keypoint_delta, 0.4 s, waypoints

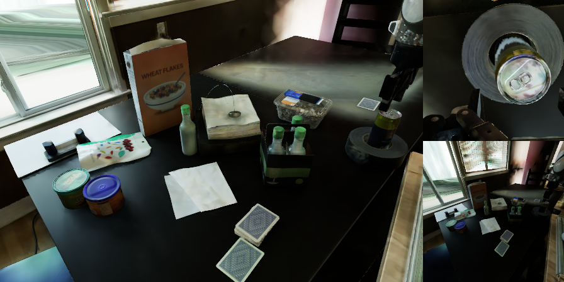R 474 368 647, 1 100 1, -78 1 -63, 75. Camera 534, -2 59 81, 100 3 0

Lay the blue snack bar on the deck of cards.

R424467609487502499506498492
